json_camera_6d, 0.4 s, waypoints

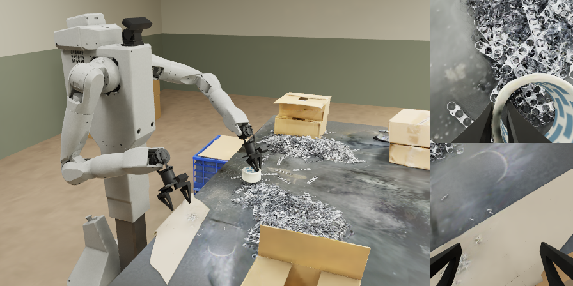R -141 251 1558, 42 90 -15, -73 24 -64, 89. L 224 141 1969, 32 94 -13, -80 19 -57, 15. Base. Camera 893, 0 -94 -34
{"right": {"position": [-0.141, 0.251, 1.558], "rotation": [0.534, -0.376, -0.757, -0.733, 0.240, -0.636], "gripper": 0.089}, "left": {"position": [0.224, 0.141, 1.969], "rotation": [0.514, -0.288, -0.808, -0.796, 0.192, -0.574], "gripper": 0.015}, "base": [0.000, 0.000, 0.000]}

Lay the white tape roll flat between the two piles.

{"right": {"position": [-0.141, 0.251, 1.558], "rotation": [0.535, -0.376, -0.757, -0.732, 0.240, -0.637], "gripper": 0.089}, "left": {"position": [0.283, 0.106, 2.098], "rotation": [0.612, -0.318, -0.724, -0.689, 0.235, -0.686], "gripper": 0.000}, "base": [0.000, 0.000, 0.000]}
